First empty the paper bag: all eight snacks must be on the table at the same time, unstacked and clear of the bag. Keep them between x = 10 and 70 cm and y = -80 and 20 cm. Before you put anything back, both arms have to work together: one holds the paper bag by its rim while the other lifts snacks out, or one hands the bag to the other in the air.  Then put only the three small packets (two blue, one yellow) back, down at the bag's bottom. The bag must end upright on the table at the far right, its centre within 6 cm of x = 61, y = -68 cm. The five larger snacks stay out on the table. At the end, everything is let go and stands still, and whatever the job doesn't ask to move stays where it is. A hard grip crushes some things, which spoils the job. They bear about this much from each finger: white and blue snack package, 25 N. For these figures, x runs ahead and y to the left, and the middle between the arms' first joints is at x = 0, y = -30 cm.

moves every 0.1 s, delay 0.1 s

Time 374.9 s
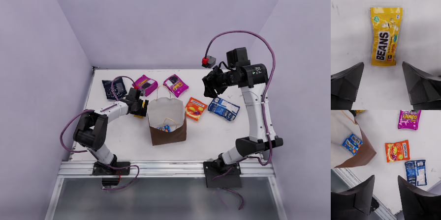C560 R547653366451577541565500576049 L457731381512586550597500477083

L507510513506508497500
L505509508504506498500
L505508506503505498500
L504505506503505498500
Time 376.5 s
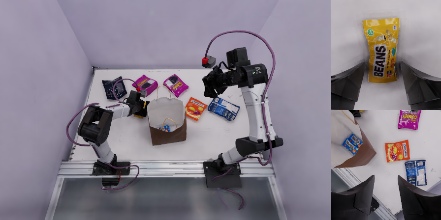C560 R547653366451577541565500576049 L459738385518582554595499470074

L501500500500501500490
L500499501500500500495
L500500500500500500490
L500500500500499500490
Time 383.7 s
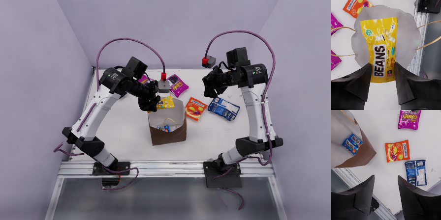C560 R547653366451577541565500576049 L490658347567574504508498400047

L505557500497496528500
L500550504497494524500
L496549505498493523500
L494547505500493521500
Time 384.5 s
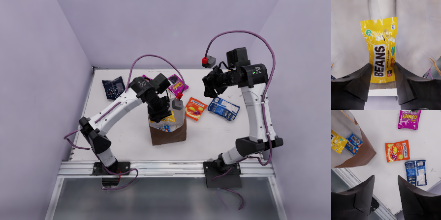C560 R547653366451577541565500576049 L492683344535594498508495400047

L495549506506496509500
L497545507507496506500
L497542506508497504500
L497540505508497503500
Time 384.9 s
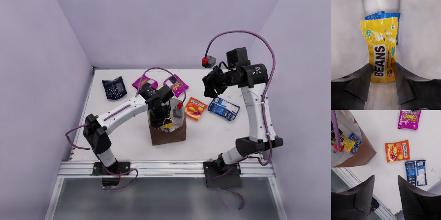C560 R547653366451577541565500576049 L490700343525597497509495401047

L499540504508498503500
L500531504507498502500
L501531504506498502500
L502531504504498503500
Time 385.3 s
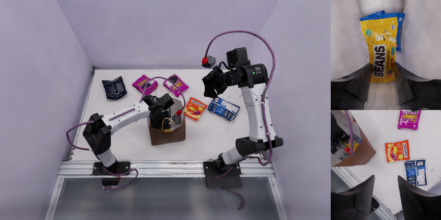C560 R547653366451577541565500576049 L490712343522598499508497400047

L501537502503499504500
L501542500501499506500
L499535500501499506500
L498523501502498505500
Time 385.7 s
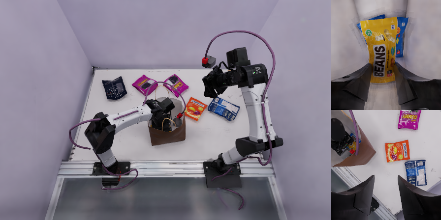C560 R547653366451577541565500576049 L491721343521598499507498400047

L497512502503498503514
L497507502503498503513
L495507500502498503510
L494507499502498504500
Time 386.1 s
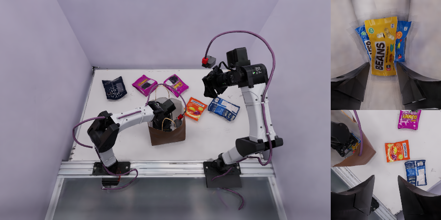C560 R547653366451577541565500576049 L492723343521598500507498400059

L494506499501498504500
L495504499501498503500
L497487502501498500495
L496472503502498498495
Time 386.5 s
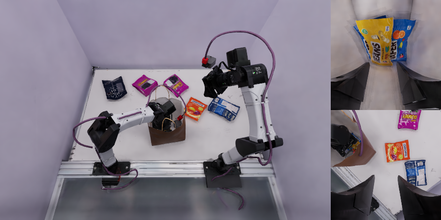C560 R547653366451577541565500576049 L490725343518598501508500400059

L497469503502498497490
L499454505502498495490
L501444507503498493490
L500445506502498493492
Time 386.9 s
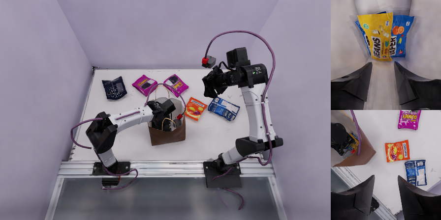C560 R547653366451577541565500576049 L490720343518598502509501400047

L499444503501498494495
L497444501498498495500
L498442501497498495500
L498454499497498495500
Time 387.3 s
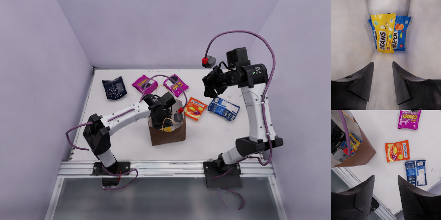C560 R547653366451577541565500576049 L491705345523597506510504401041

L498457497495499494500
L498459495494500495500
L500449497494500493500
L502460498496501493500
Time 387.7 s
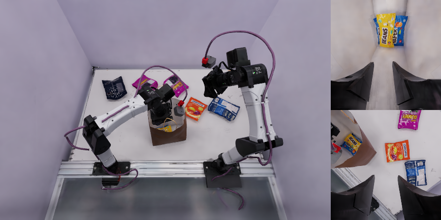C560 R547653366451577541565500576049 L492692346528596506512503401041

L498464496495501491500
L494465494495502489500
L495455496496502485500
L497445498499503479500
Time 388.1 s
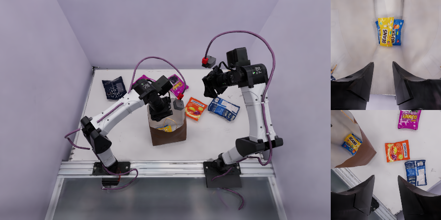C560 R547653366451577541565500576049 L493682347534594505514500401041

L496441495500504475500
L495451492501504479500
L495447491502505476500
L497444491503505473500
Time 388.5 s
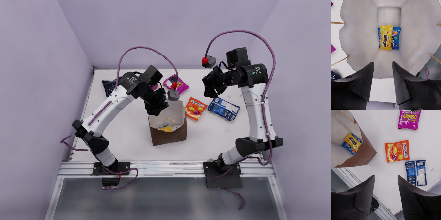C560 R547653366451577541565500576049 L491671348549587506516498401041

R492504496502506501500 L486453496503498478513
R484507491504513502500 L474462501504490484513
R478510487506519503500 L468470503505485489510
R475502487510524504500 L465479505503481492500
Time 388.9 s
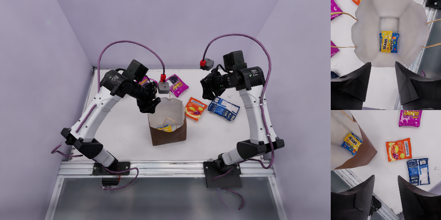C560 R545657363454578542568501574049 L485660348561578512522498402053

R478498493512528505500 L463485508501478495500
R479500498511531506500 L462488511501476496500
R479504501510532506500 L460489513501475498500
R480506501510533506500 L459489512502474498500
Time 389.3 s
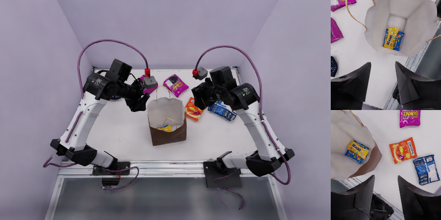C560 R536659356460574554578497562049 L474657350559576525542497409053

R488501505509527505500 L471489509502481498500
R491499505510526506500 L473491506502483498500
R494497505510525506500 L475492506502485499500
R491499501509523505500 L473493507501484499500
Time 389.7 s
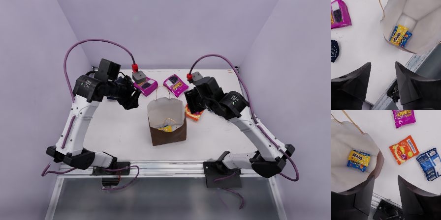C560 R530662354471570565589496545049 L465655353553576537559497420053

R494498501507518504500 L479492504502488499500
R497498503507517504500 L482492502502490499500
R498500504506516503500 L484492501502492499500
R496503502505514502500 L484492501502491499500
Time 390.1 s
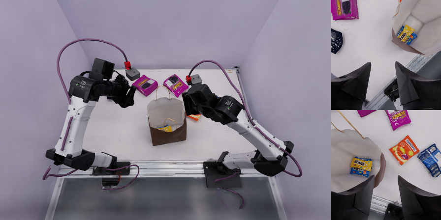C560 R528662352477566571594497534049 L459655355548576543569498427053

R495503502505513501500 L484492501502492499500
R497505503504512500500 L486492500502493499500
R497505502504511500500 L486492499502493499500
R498505501504511500500 L486491499502493499500
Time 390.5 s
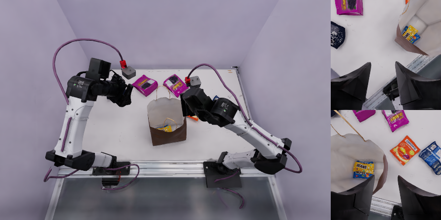C560 R525662351481564575596498526049 L455655356544577546574498433053

R499505501504510499500 L488491499502494499500
R501505502503508498500 L491491499503496499500
R503505503502507497500 L494491499503497499500
R505505503502506497500 L496490498503499498500
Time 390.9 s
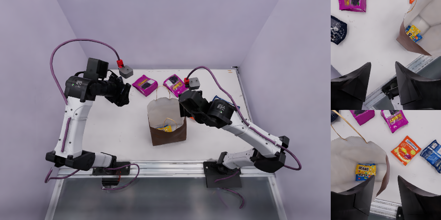C560 R524663351483562577598500522049 L453655357542578547577497436053

R505504502502505497500 L496490498503499498500
R504503502502504497500 L497490498504499498500
R503504501501503497500 L497490498504499498500
R502503501 L498490498504500498500
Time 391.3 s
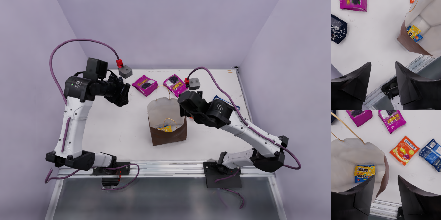C560 R524663351486561578598499519049 L452655356541577548578498437053

R502503501 L499492499503500498500
L501495501
L503498501
L503499501
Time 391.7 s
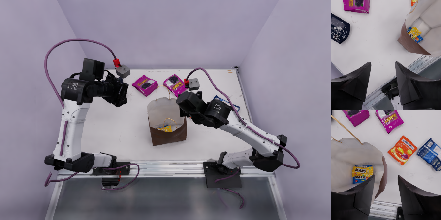C560 R525664352489561578599496517049 L451653356541576551578499438053

L502500501
L502500501
hold
hold
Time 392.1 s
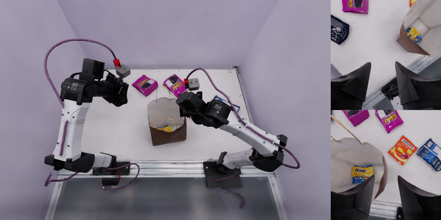C560 R525664352489561578599496517049 L452653356542575550578498437053

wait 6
R496509507
R492520515
R492519514
R490519516501500502500
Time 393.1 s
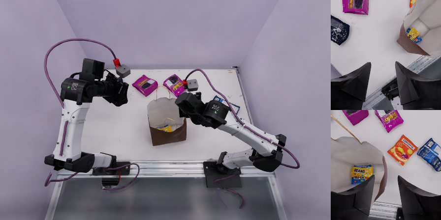C560 R525668353490562578598495517049 L452652356543575551578498437053

R488516516503500503500
R489516515502500502500
R492517514502502502500
R492513512502503502500
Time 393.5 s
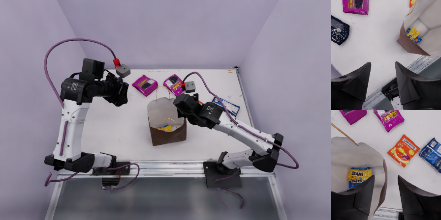C560 R523674356491562578599495516049 L452652356543575551578498437053

R493514511501503501500
R495511509501503501500
R497509509501504501500
R499509508501505501500
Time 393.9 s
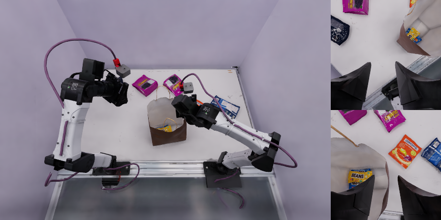C560 R522677357491561578599495515049 L452652356543575551578498437053

R500509508501505501500
R500511508501506501500
R501512508502507500500
R501509508502506501500
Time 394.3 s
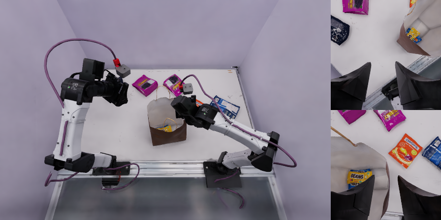C560 R522680358492562578599495514049 L452652356543575551578498437053

R501506508502505501500
R500503507502504501500
R500501507502504501460
R500501507502504501460
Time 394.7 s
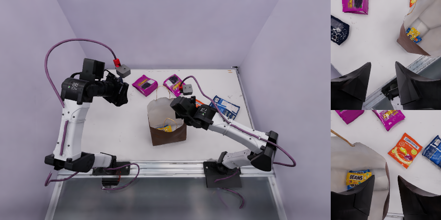C560 R522681358494562579599494512044 L452653356543575550578498437053

R500501506502504501462
R500502505501503501490
R500502503500502500494
R500502503500502500494
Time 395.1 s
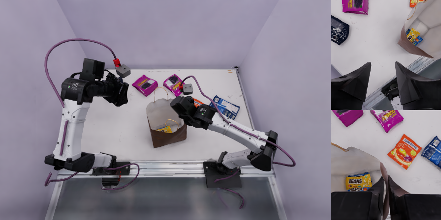C560 R522681359495560580599494511007 L452653356543575550578498437053

R499502502500502501494
R499502501
R499502500
R499502500
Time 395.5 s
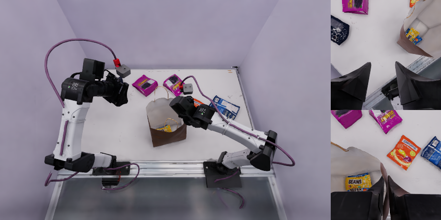C560 R522681360496559580599494509007 L452653356543575550578498437053

R499502499
R499502499
R498502499
R498502498
R498502498
R498502498
R498502498
R498502498
R498502498
R498502498
R503487505
R507472511
R512458517
